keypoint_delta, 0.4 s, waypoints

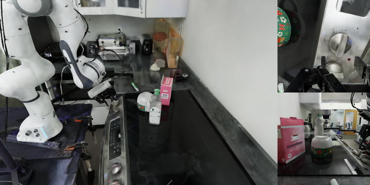R -178 642 881, 46 89 6, -84 46 -29, 57. Camera 686, 0 54 84, 100 0 0

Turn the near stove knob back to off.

R511525485502499482496500514
